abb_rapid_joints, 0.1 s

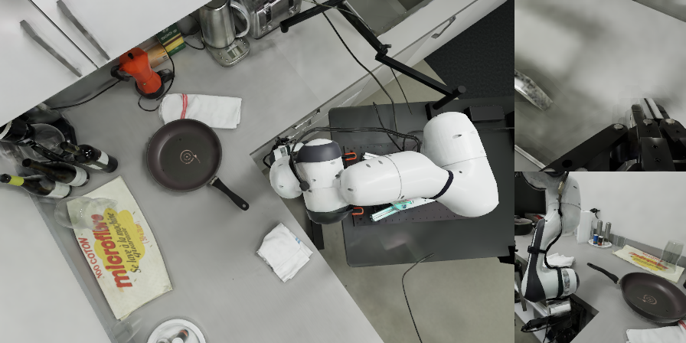R joints 8 84 -23 -102 -97 151 150, 371 -289 119, 4 -79 -62, 74 44 -52, 0. Camera 500 114 1448, -1 -19 -98, -100 7 0
MoveAbsJ [8.0,84.0,-23.1,-102.2,-96.8,150.7,150.0], vmax, fine, tool0;
g_MoveTo 0.4;

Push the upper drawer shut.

MoveAbsJ [7.2,85.3,-23.1,-99.1,-97.3,149.8,149.8], vmax, fine, tool0;
g_MoveTo 0.3;
